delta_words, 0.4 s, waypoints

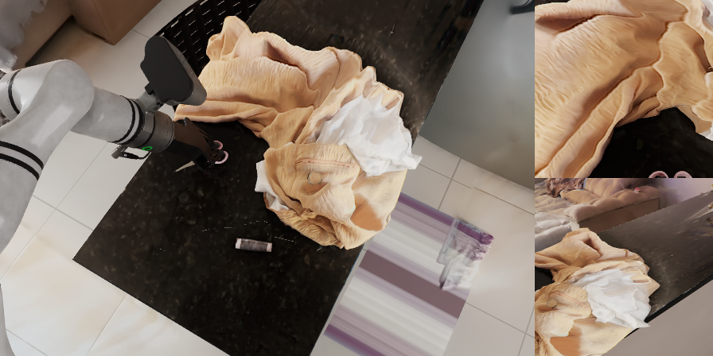R 346 522 171, -34 61 71, 90 0 43, 62. L -86 696 359, 43 87 26, 51 1 -86, 11. Camera 738, 0 91 41, 100 0 0

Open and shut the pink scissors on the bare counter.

L down 5 near 50 tipnear 1 cw 10 close 11
